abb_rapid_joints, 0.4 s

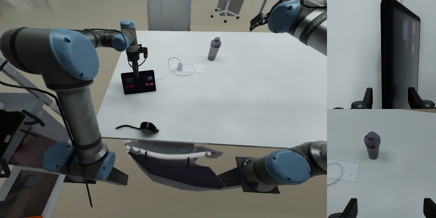R joints -73 -84 -99 -54 83 8, 598 -427 404, 57 3 -82, 11 -99 4, 88. L joints -96 -118 -88 -74 89 73, 587 232 98, -17 -3 -98, -97 -18 18, 51. Camera -114 2 760, 54 4 -84, 5 -100 -2
T_ROB_R: MoveAbsJ [-72.9,-83.8,-99.4,-54.1,83.4,7.6], vmax, fine, tool0;
T_ROB_R: g_MoveTo 87.6;
T_ROB_L: MoveAbsJ [-96.3,-117.7,-87.7,-73.8,88.8,73.3], vmax, fine, tool0;
T_ROB_L: g_MoveTo 51.4;

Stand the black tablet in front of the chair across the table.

T_ROB_L: MoveAbsJ [-96.4,-117.8,-87.8,-73.7,88.8,73.2], vmax, fine, tool0;
T_ROB_L: g_MoveTo 9.2;
